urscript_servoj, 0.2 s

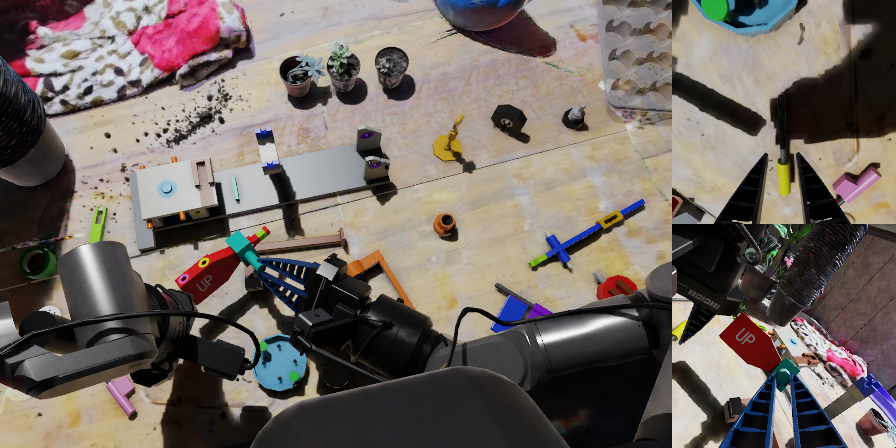R joints -42 -55 87 -126 62 42 -22, 335 49 111, 64 75 -13, 66 -46 59, 13. L joints -89 72 -96 -129 -99 -64 -50, 273 198 31, 0 0 -100, -88 48 0, 27. Camera 144 -7 841, 30 -6 -95, -21 -98 0
servoj([-0.7346, -0.9578, 1.5125, -2.2019, 1.0759, 0.7378, -0.3804]) # right
rq_move(222) # right
servoj([-1.5530, 1.2485, -1.6724, -2.2481, -1.7317, -1.1223, -0.8756]) # left
rq_move(186) # left

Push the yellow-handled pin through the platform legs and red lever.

rq_move(255) # right
servoj([-1.5375, 1.2325, -1.6863, -2.2537, -1.7803, -1.1168, -0.9181]) # left
